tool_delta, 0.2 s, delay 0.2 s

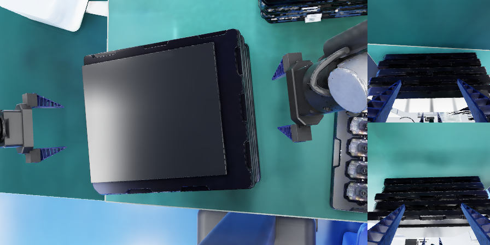R -43 778 63, -45 89 -6, 10 -1 -99, 103. L -590 777 13, 45 89 4, -9 0 100, 103. Camera 924, -31 95 3, 95 31 0

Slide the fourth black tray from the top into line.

R500499496501500500500 L503500495500501500500
